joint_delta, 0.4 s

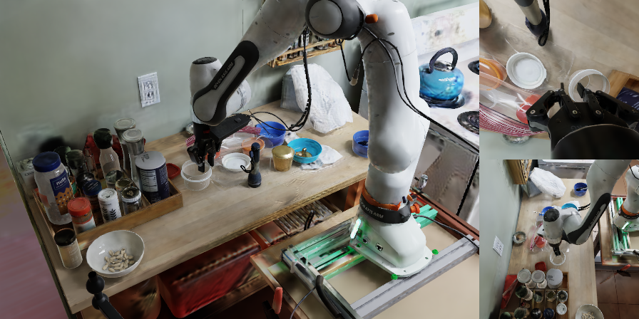R joints 30 18 0 -130 7 149 4, 459 278 52, -3 6 -100, -33 94 7, 38. Camera -549 781 915, 68 -42 -60, -53 -85 0

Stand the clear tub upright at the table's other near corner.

R495502505493520517478501
